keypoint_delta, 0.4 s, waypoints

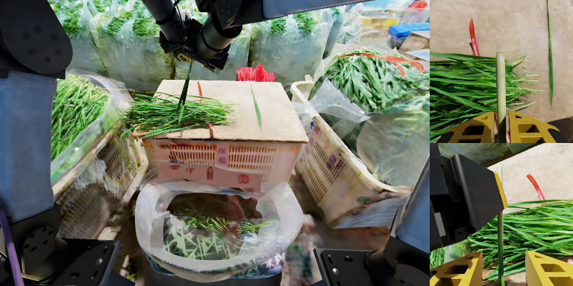R -45 160 488, -35 56 75, 86 51 2, 30. L -71 181 562, 34 84 42, 94 -34 -6, 7. Camera 404, 0 69 72, 100 0 0

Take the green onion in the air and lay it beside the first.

R474535519497499500505503499 L500500500493503502501499501
